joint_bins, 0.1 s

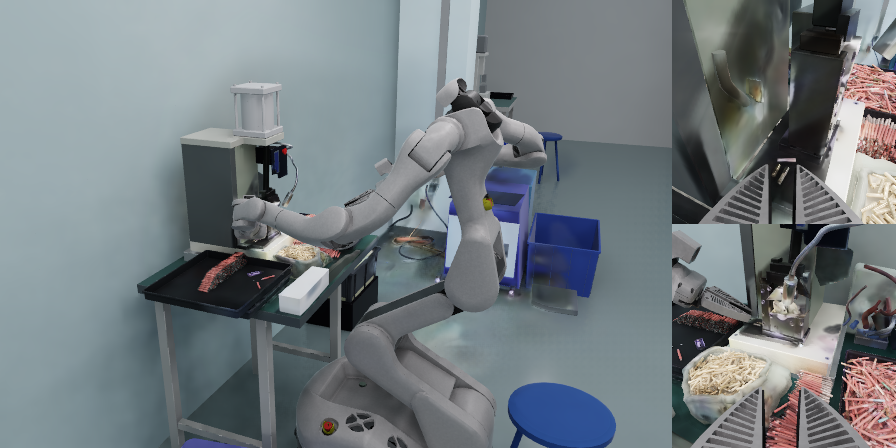R joints -136 -40 33 -157 47 -30 -4, 393 -207 162, 82 33 -47, 37 -93 0, 30. L joints 35 27 31 -74 -12 26 -54, 661 3 86, 35 -77 -53, -91 -42 0, 20. Camera -316 1663 825, 35 -87 -34, -93 -38 0

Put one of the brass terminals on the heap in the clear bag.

128 128 128 128 128 128 128 65 127 127 129 130 128 127 128 42
